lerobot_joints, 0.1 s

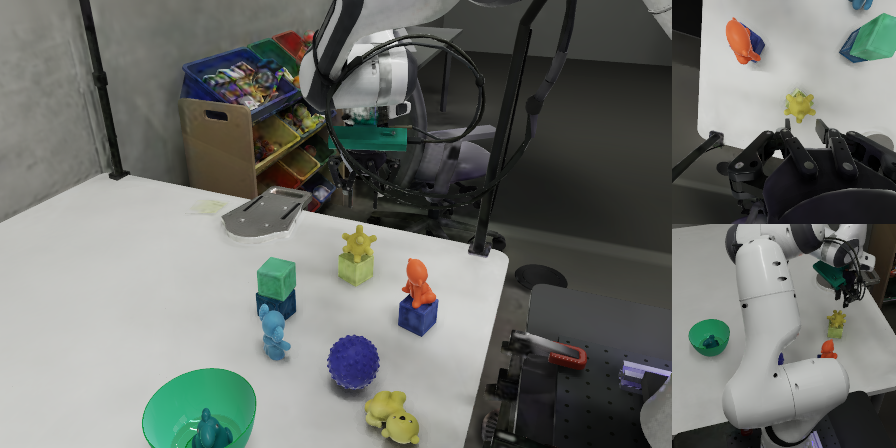R joints 1 45 -39 -103 38 133 19, 536 -361 180, 0 1 -100, 96 26 0, 45. Camera 242 506 644, 33 -81 -49, -93 -38 0
{"j1.pos": 1.1, "j2.pos": 44.9, "j3.pos": -38.9, "j4.pos": -102.9, "j5.pos": 37.6, "j6.pos": 133.5, "j7.pos": 19.1, "grip.pos": 51}

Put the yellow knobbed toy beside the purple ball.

{"j1.pos": 0.1, "j2.pos": 46.8, "j3.pos": -37.9, "j4.pos": -100.8, "j5.pos": 38.1, "j6.pos": 133.8, "j7.pos": 19.9, "grip.pos": 52}
